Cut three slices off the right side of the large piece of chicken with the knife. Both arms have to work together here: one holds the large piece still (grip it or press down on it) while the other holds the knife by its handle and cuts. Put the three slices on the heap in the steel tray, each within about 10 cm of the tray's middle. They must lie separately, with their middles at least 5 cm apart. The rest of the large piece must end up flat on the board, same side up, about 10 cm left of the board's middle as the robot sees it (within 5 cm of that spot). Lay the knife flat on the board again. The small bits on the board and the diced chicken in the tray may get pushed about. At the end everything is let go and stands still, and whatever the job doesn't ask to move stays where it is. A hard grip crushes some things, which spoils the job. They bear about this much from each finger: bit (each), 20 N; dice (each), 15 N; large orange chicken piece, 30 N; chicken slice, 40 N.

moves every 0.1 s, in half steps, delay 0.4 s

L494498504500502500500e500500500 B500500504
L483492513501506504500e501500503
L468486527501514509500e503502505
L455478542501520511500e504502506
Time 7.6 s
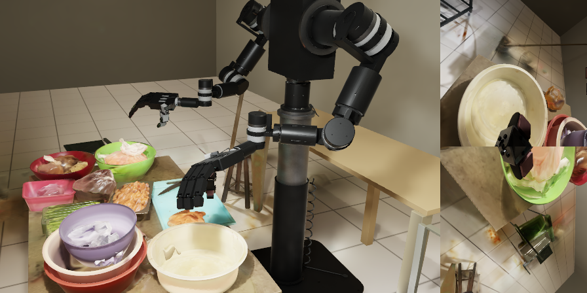C520 R416661791432560458452508588117e530619830 L493661566422562495489494599122e605619603 E500560

L446472556502526513500e503502509
L438464574503532516500e505502510
L435460588503536516500e504502512
L434456604503540518500e506502515
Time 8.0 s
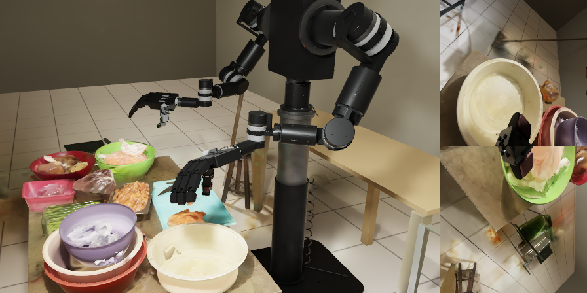C520 R416662791432560458452508588117e530619830 L487659570419559501497494600122e605619603 E500560

L441454620505544516500e507504517
L452454634506548515500e509504518
L464454642504550512500e509504518
L478460651503552509500e509502518
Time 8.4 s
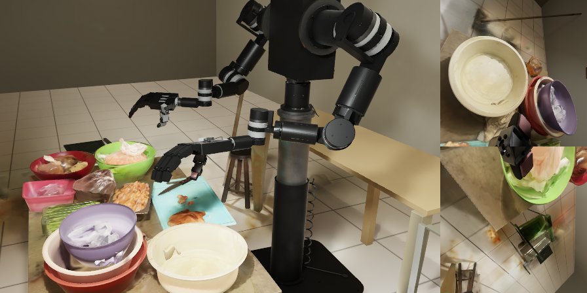C520 R416662791432560458452508588117e530619830 L471649591416546527527493596122e606619606 E500560

L493466656506554506500e509502518
L510474653504554501500e509502518
L527482648503552499500e508502520
L543492643502550494500e508502520
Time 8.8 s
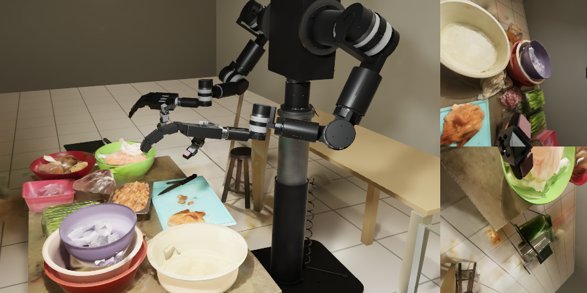C520 R416662791432560458452508588117e530619830 L463641618426538556558493581122e607620609 E500560

L556502630499548489500e508502520
L565508616500546487500e508502515
L572516602496544486500e507502517
L578520589497540482500e509502518
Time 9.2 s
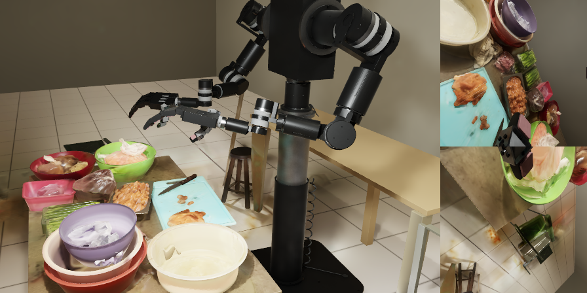C520 R416662791432560458452508588117e530619830 L467636652455535582586491551122e609621613 E500560

L579526573496534480500e508502515
L576526557494530481500e508500515
L572526543493526483500e508500515
L565524532495522484500e506500513
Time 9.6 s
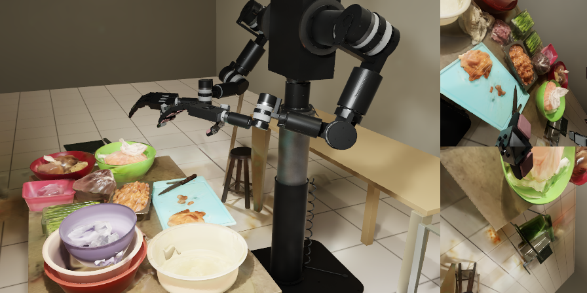C520 R416662791432560458452508588117e530619830 L484639679494540592597479515122e611621617 E500560

L556520523495516484500e505500510
L546516515496512486500e504500508
L533512509497510491500e503500505
L518506504497506495500e501500503
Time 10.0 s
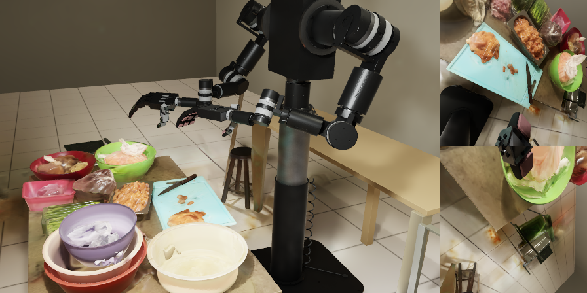C520 R416662791432560458452508588117e530619830 L500645689519543588594466496122e612621620 E500560

L506502502e502500501
hold
hold
hold
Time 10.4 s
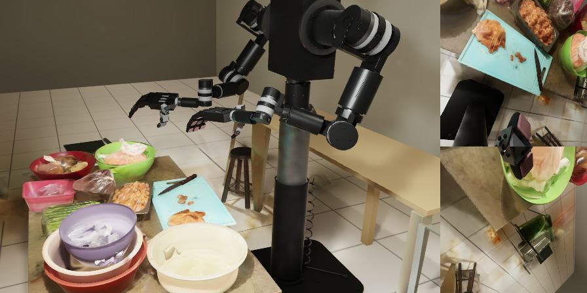C520 R416662791432560458452508588117e530619830 L507648691528543586591459491122e612621621 E500560

hold
R513500506
R524500510502498501500
R548500520506496502489
R566500528509496503489
R581502535509496503491
R589502538509494503489
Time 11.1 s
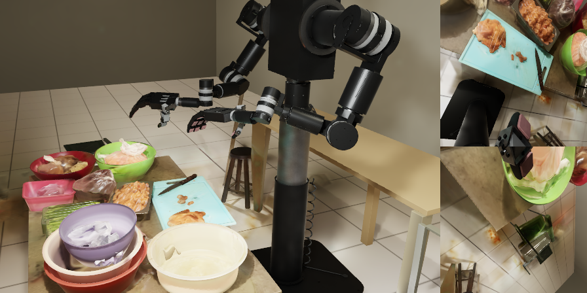C520 R417661791432560457452508587117e531619831 L507648691529543586590458491122e613621622 E500560

R592502539509494503491
R592502539511494504490
R592502539511494504492
R591502537509494503489
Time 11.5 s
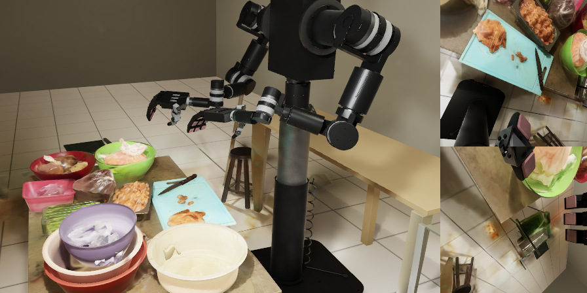C520 R431661797432561459449501586095e542621840 L507648691528543586590458491122e613621622 E500560

R593502537509492503492
R592502539511492504490
R585502537510494501492
R574502531508496501489
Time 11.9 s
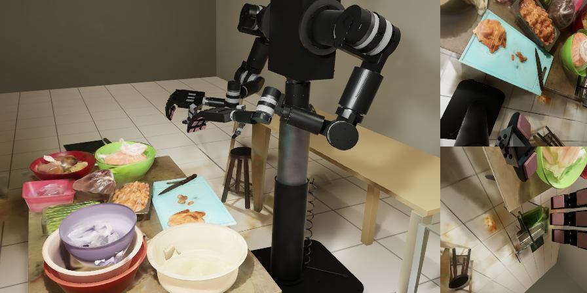C520 R451661805432562461445492583075e556620852 L507648691528543586590458491122e613621622 E500560

R554502522506498502500
R537502515504498501500
R516500508
R503500503
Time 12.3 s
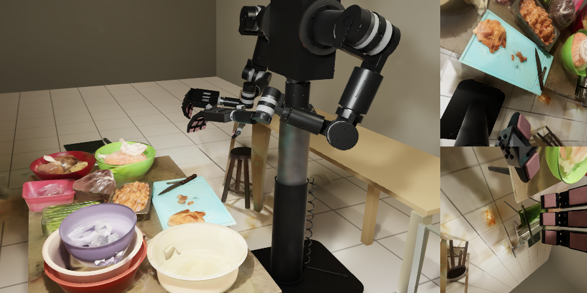C520 R469661812432563462442485580055e568616863 L507648691529543586590458491122e613621622 E500560

hold
hold
B503504501
B506508503
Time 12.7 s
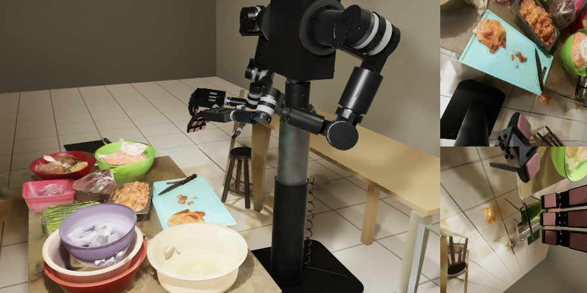C520 R475661815432563463441483579055e572614866 L507648691529543586590458491122e613621621 E500560

B509512504
B511516506
B513518506
B513519507
B514519507
B514519507
B514519507
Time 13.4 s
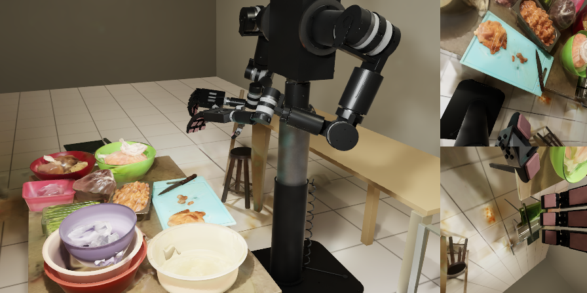C520 R474661813432563462441483579055e571614864 L507648689528543586590458491122e612621619 E500560

B514519508
B513519508
B513519508
B513519508
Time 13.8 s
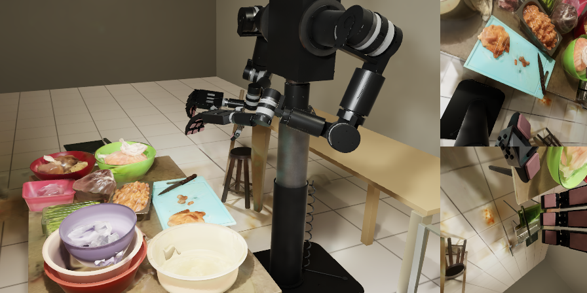C520 R472661806433563462440483578055e568614859 L506648683527543586591458492122e612621615 E500560

B514519508
B514519507
B514519507
B514519507
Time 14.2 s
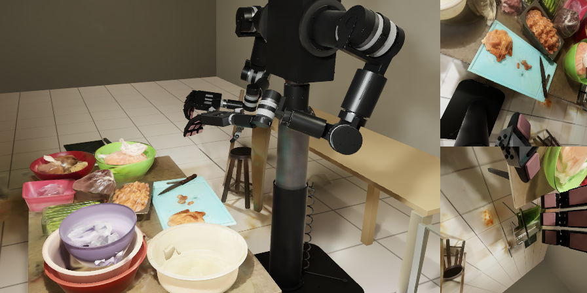C520 R470661800433563461439483577055e565614853 L505648677526543586591458493122e612621610 E500560

B514518508
B514518508
B514518508
B514519508
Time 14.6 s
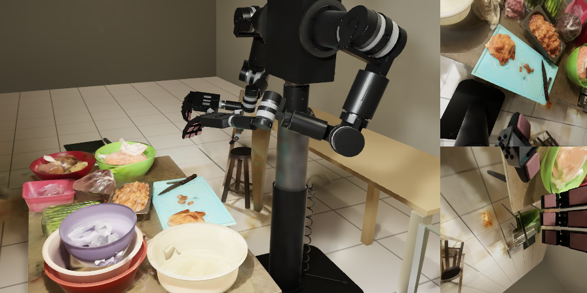C520 R467661793434563460438483577055e562614848 L504648671525543587591458494122e612621605 E500560

B514519507
B514519507
B514519507
B513519508
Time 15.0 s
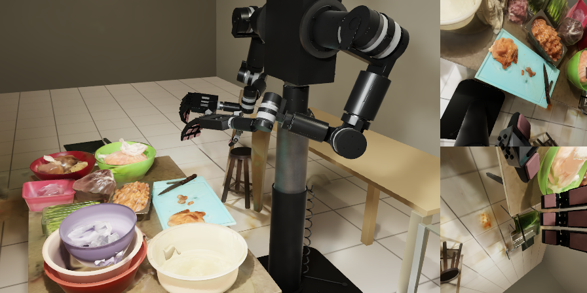C520 R465661787434563459437483576055e559614843 L503648665524543587591458495122e612621600 E500560

B513519508
B513519508
B514519508
B514519507
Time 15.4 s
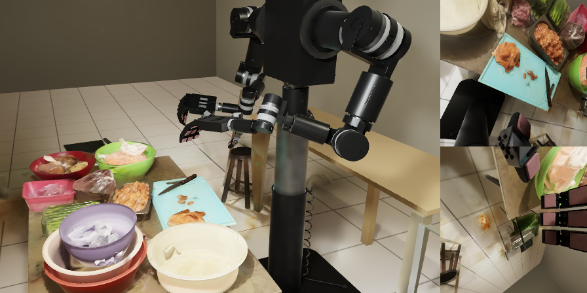C520 R463661780434563459436483575055e557614837 L502648659523543587591458496122e612621596 E500560

B514519507
B514519507
B514519508
B514518508
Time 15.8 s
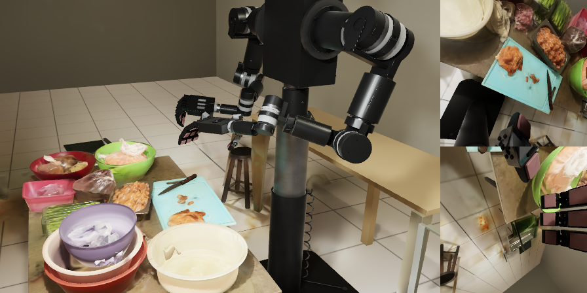C520 R461661774435563458435483574055e554614832 L501648652522543587591458497122e612621591 E500560

B514518508
B514518508
B514519507
B514519507
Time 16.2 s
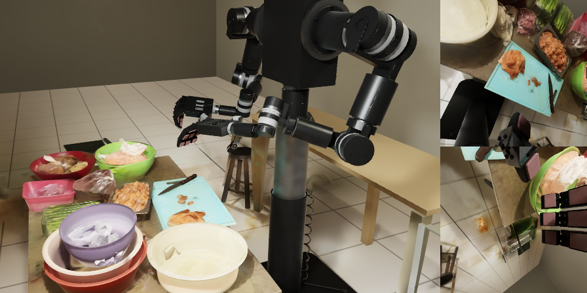C520 R459661767435563457434483574055e551614826 L501648646521543588591458498122e612621586 E500560

B514519507
B514519508
B514519508
B514519508
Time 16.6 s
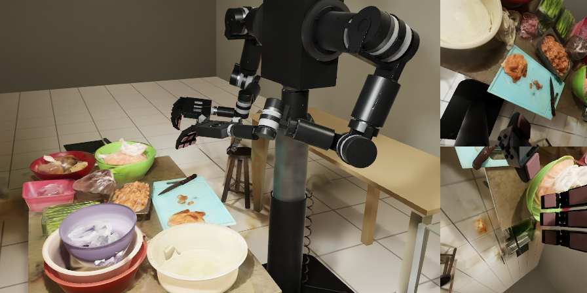C520 R456661761436563456433483573055e548614821 L500648640520543588591458500122e612621581 E500560

B514519508
B514519507
B514518507
B514518507
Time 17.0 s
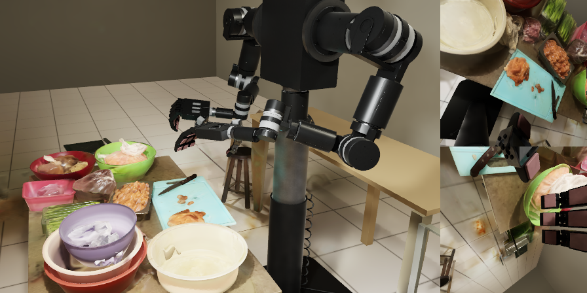C520 R455661754437563456433483572055e546614815 L500648634519543588591458501122e612621576 E500560

B511514506
B508510504
B505507503
B503504502
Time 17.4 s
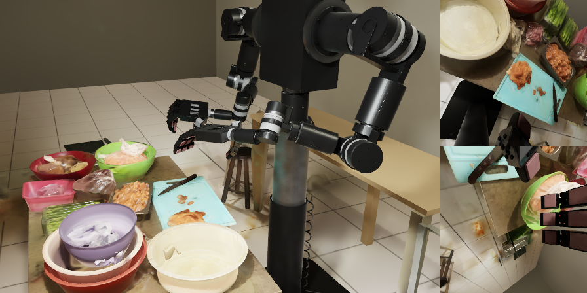C520 R453661748437563455432483571055e543614810 L499648628518543588591458502122e612621572 E500560

hold
hold
R500514500e500514500 L500514500e502514501
R500528500e500528500 L500528500e502528501
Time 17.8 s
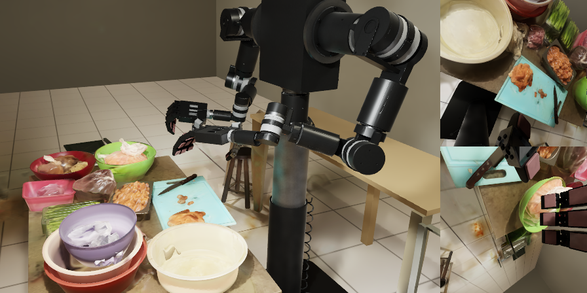C520 R452661743437563454431483571055e542614806 L499648624518543589591458502122e612621569 E500560

R500536500e500536500 L500536500e502536501
R500536500e500536500 L500536500e502536501
R500536500e500536500 L500536500e502536501
R500536500e500536500 L500536500e500536500
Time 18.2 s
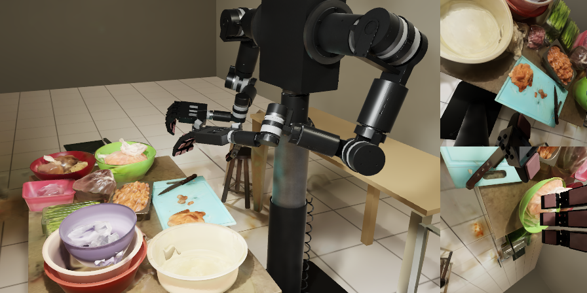C520 R452662743437563454431483571055e542616806 L499649624517543589591458502122e613623569 E500560

R500536500e500536500 L500536500e500536500
R500536500e500536500 L500536500e500536500
R500536500e500536500 L500536500e500536500
R500536500e500536500 L500536500e500536500
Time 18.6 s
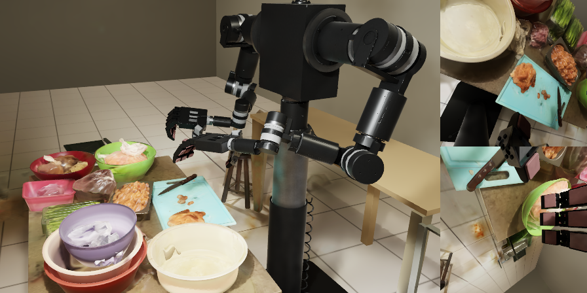C520 R452670743437563454431483571055e541623806 L499657624517543589591458502122e613630569 E500560

R500536500e500536500 L500536500e500536500
R500536500e500536500 L500536500e500536500
R500536500e500536500 L500536500e500536500
R500536500e500536500 L500536500e500536500
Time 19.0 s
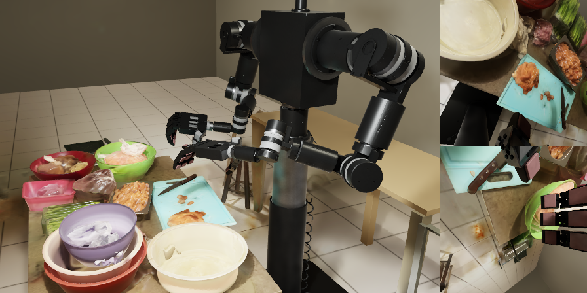C520 R452677743437563454431483571055e541631806 L499664624517543589591458502122e613637569 E500560

R500536500e500536500 L500536500e500536500
R500536500e500536500 L500536500e500536500
R500536500e500536500 L500536500e500536500
R500536500e500536500 L500536500e500536500
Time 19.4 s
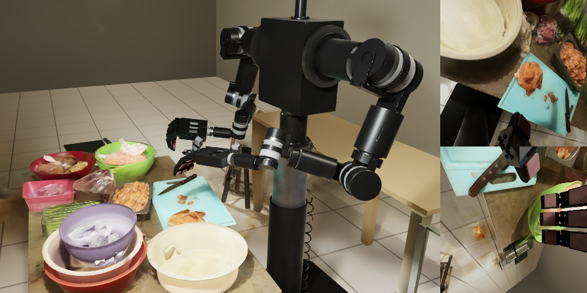C520 R452683743437563454431483571055e541637806 L499670624517543589591458502122e613644569 E500560

R500536500e500536500 L500536500e500536500
R500536500e500536500 L500536500e500536500
R500536500e500536500 L500534500e500536500
R500536500e500536500 L500534500e500536500
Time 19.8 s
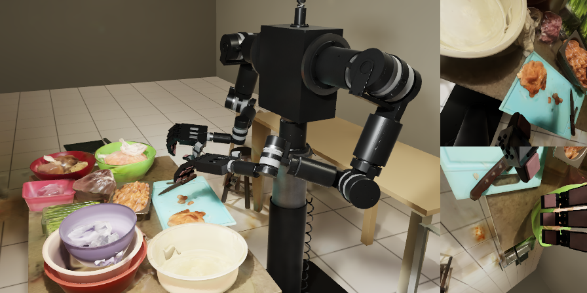C520 R452690743437563454431483571055e541644806 L499678624517543589591458502122e613651569 E500560

R500536500e500536500 L500536500e500536500
R500524500e500522500 L500524500e500524500
R500512500e500512500 L500512500e500512500
R501506498e500506500 L500506500e500506500
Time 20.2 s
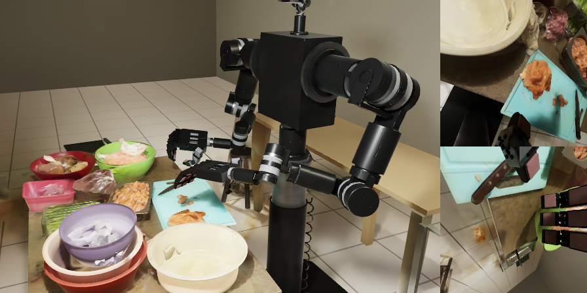C520 R452697743437563454431483571055e541650806 L499684624517543589591458502122e613657569 E500560

R501504498e500508500 L500506500e500508500
R500504500e501508503 L500506500e500510500
R500506500e501510503 L500504500e500512500
R500508500e502508501 L500506500e500510500
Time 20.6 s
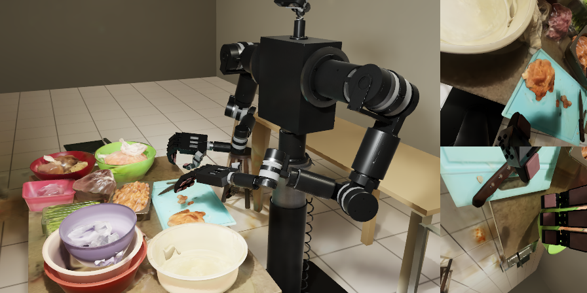C520 R452701743437563454431483571055e541654806 L499688624517543589591459502122e613661569 E500560

R500506500e502506501 L500506500e500508500
R500506500e499508502 L500506500e500510500
R500506500e501510503 L500506500e500510500
R500506500e502508501 L500506500e500508500
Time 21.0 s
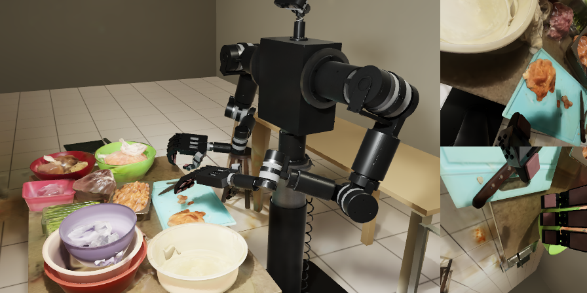C520 R452702743437563454431483571055e541656806 L499689624517543589591458502122e613662569 E500560

R500504500e499506502 L500504500e500506500
R500506500e499508502 L500506500e500508500
R500506500e501510503 L500506500e500510500
R500504500e501510503 L500506500e500512500
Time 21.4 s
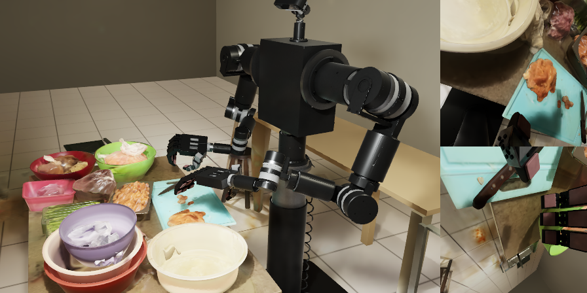C520 R452703743437563454431483571055e541657806 L499690624517543589591458502122e613663569 E500560

R501504498e502506501 L500504500e500506500
Re500502500 Le502502501
Re499502502 Le500502500
Re502502501 Le500502500
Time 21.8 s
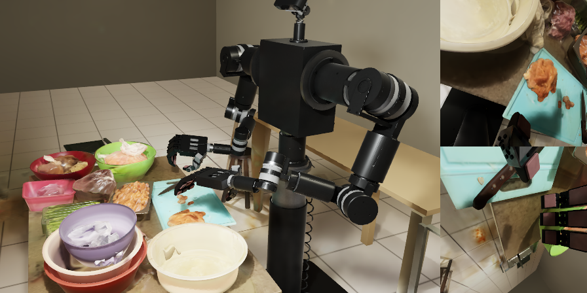C520 R452704743437563454431483571055e541657806 L499691624517543589591458502122e613664569 E500560

Re502502501 Le500502500
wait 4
R503512499
R504520497
R504536495
R508550493
R508554493
R505552494502500501500
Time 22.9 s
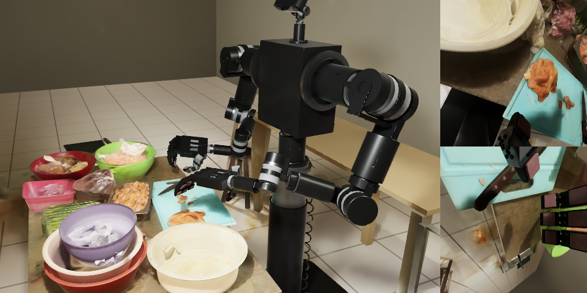C520 R452706743437563454431483571055e541658805 L499692624517543589591458502122e613665569 E500560

R504542495
R502532496
R500522500
R500514500
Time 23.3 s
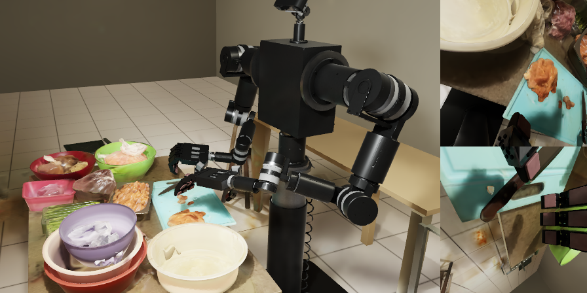C520 R453716742437563454431483571055e541660801 L499692624517543589591458502122e613665569 E500560

R500506500
hold
hold
hold
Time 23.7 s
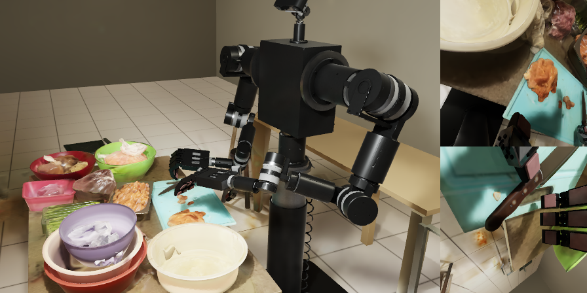C520 R454722741437563455431482571055e540661797 L499692624517543589591458502122e613665569 E500560

R500502500
R500504500501502498500
R498506499
R498506499
R500506500e510502489
R500506500e511502490
R502508501
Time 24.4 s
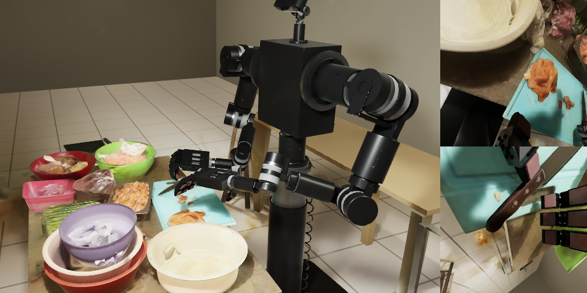C520 R454723741437564455432482571055e540662797 L499692624517543589591458502122e613665569 E500560

R502506501
R500500500
hold
hold
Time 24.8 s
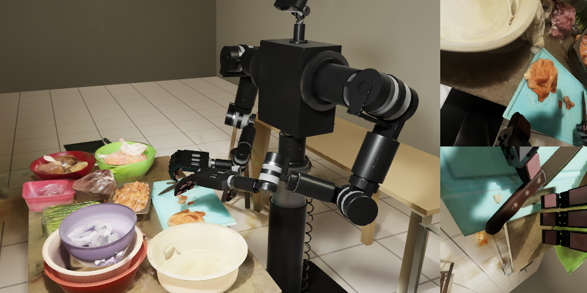C520 R453724741437563455432483571055e541662795 L499692624517543589591458502122e613665569 E500560

hold
R500502500496500498483
R499504502495500497483
R498504504495502496500
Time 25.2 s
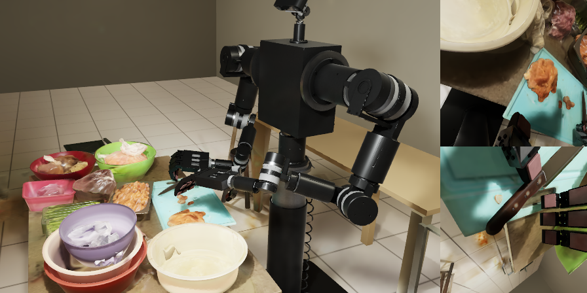C520 R454724741437564455432483571055e541662795 L499692624517543589591458502122e613665569 E500560

R498504504494502495500
R499504502494500495492
R499504502495500496492
R497504501495500497500
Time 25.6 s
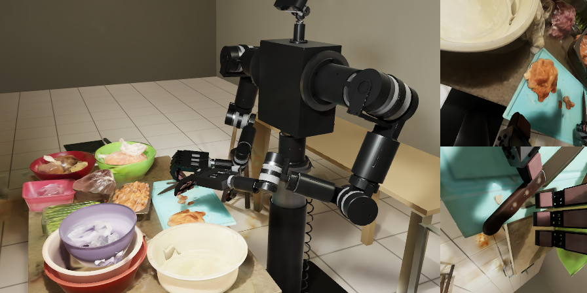C520 R453724741438564454432485572037e541662796 L499692624517543589591458502122e613665569 E500560

R497504501495500496500
R499504502
R499504502495500497492
R497506501493500497492
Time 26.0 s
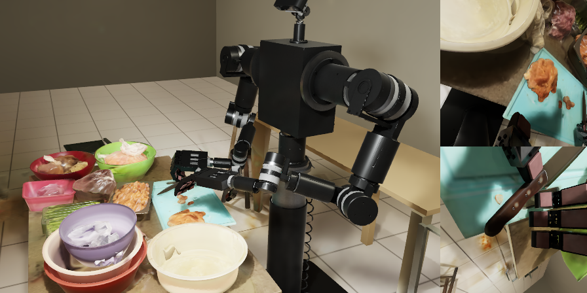C520 R453725742440564452432490572029e541661797 L499692624517543589591458502122e613665569 E500560

R499504502
R500502500499500497482
R500502500499500497482
hold
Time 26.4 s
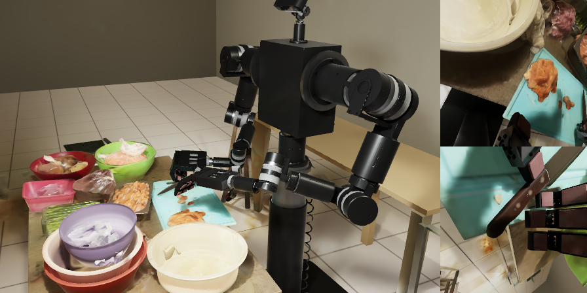C520 R453726742441564450431494573020e541661799 L499692624517543589591458502122e613665569 E500560

hold
hold
hold
hold
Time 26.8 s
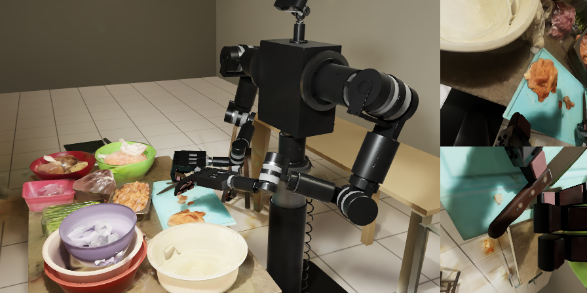C520 R453726742442564449431496573000e541660799 L499692624517543589591458502122e613665569 E500560

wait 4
R500492500
R500484500
R501470498
R501460498
R508454484493504492500
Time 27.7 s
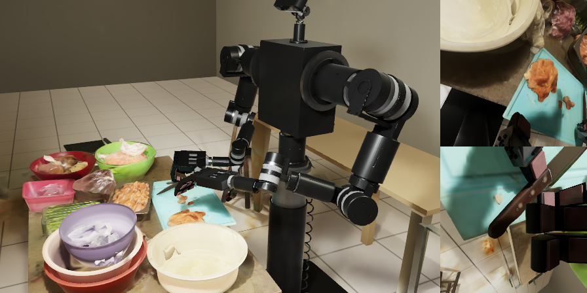C520 R453726742442564449431496573000e541660800 L499692624517543589591458502122e613665569 E500560

R513452469487510485500
R522456446478516476500
R530460428471518468500
R534460416466522466500
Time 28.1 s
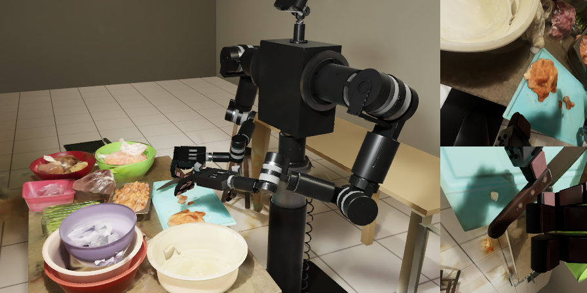C520 R453719741443565449432497573000e542659801 L499692624517543589591458502122e613665569 E500560

R536462413463524462500
R535462410463524462500
R535460410465524463500
R535466408464524460500
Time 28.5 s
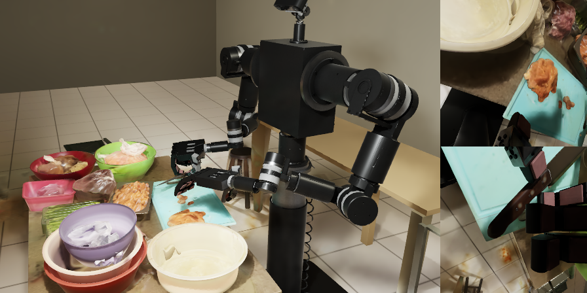C520 R459710729450567445443523579000e547661793 L499692624517543589591458502122e613665569 E500560

R533470409464524460500
R533482409464524460500
R535494408464524460500
R537508409464524460500
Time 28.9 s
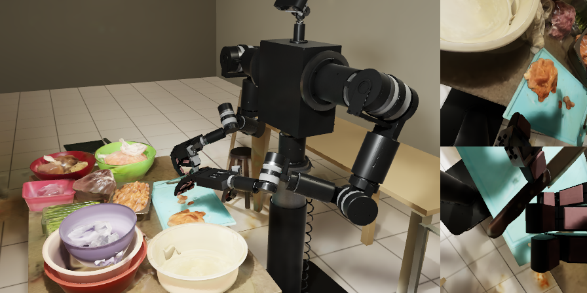C520 R467703711459565436470556577000e549663771 L499692624517543589591458502122e613665569 E500560

R536514406464524460500
R536518411466522459500
R537518414466522459500e482494469
R531520431474518467500e479502492
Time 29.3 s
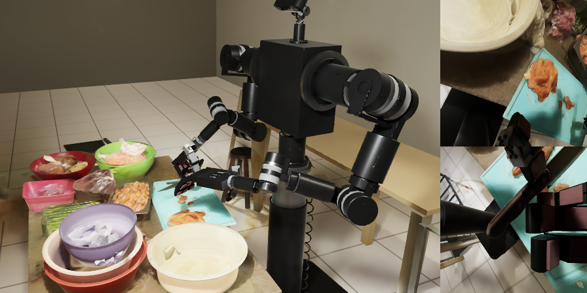C520 R475700692465558426503580560000e547661750 L499692624517543589591458502122e613665569 E500560

R520522450481514475500
R512518470487508485500
R507514486494504495500e488508516
R503508495e485510517
